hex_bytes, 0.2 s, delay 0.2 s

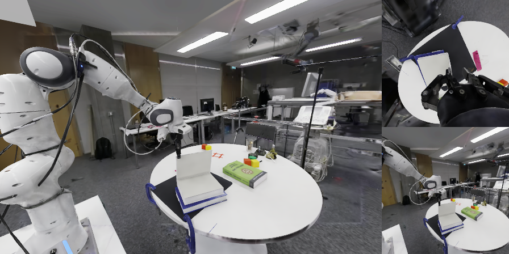R -90 337 779, 0 98 19, -16 -19 97, 40. Camera 587, -1 21 98, 100 5 0

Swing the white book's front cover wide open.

83691A83491A7FA7B08AA
